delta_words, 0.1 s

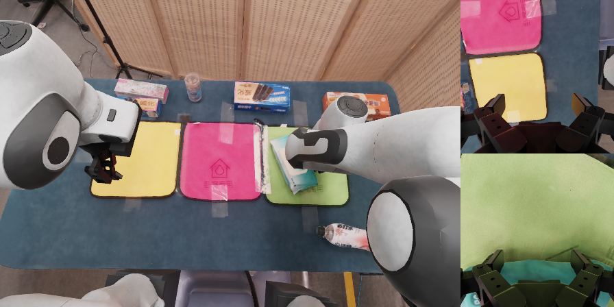R 283 812 310, 0 100 0, 32 0 -95, 85. L -233 522 199, 1 100 -1, -10 -1 -99, 85. Camera 833, 1 93 37, 100 -1 0

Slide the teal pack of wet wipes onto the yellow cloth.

R left 1 up 3 near 2 tipaway 0
